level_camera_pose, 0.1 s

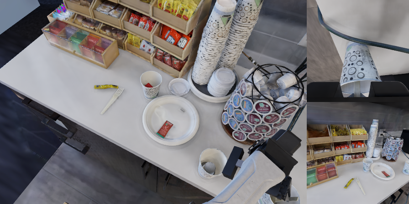R 366 634 88, 44 88 -21, 54 -7 84, 9. Camera 769, 0 85 53, 100 0 0
R592659272544588479554493584009

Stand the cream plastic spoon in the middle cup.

R591657272544588480554492584003
